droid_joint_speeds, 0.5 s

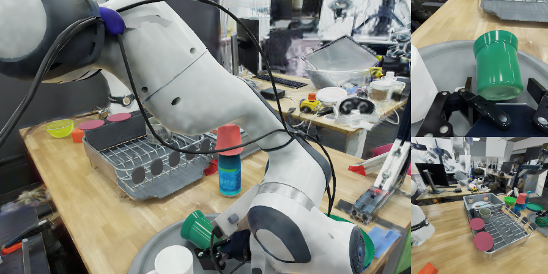R joints -21 64 -13 -83 50 90 18, 503 -118 18, -18 85 -50, 98 20 0, 88. Camera 236 -520 515, 51 75 -42, 81 -58 -6

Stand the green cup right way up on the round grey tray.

[0.44, -0.44, -0.16, -0.63, 0.01, 0.79, 0.03, 0.00]
